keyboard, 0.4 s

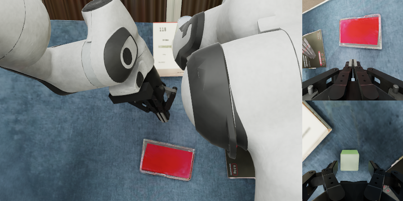R 192 867 602, 2 100 -2, 72 -3 -69, 61. L 29 824 501, 40 89 -23, -89 44 14, 1. Camera 911, 0 84 55, 100 0 0

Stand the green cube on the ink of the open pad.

R> f4 x4 L> x1
